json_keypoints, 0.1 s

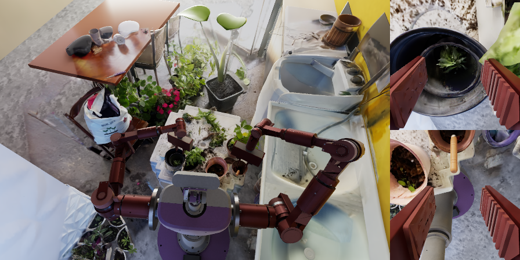R 316 -257 284, -9 2 -100, -42 -91 1, 36. L 445 127 145, -10 3 -99, -40 -92 1, 45. Camera -193 -12 1383, 55 4 -84, 8 -100 1
{"right": {"points": [326.2, -259.4, 403.4, 327.7, -231.0, 283.5, 304.1, -282.2, 284.3]}, "left": {"points": [457.9, 123.3, 264.3, 432.5, 97.5, 145.4, 458.2, 157.2, 144.7]}}

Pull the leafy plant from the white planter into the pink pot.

{"right": {"points": [326.2, -259.4, 403.3, 327.7, -231.1, 283.4, 304.1, -282.1, 284.2]}, "left": {"points": [488.4, 96.2, 263.7, 455.7, 72.2, 146.2, 476.7, 133.9, 145.8]}}
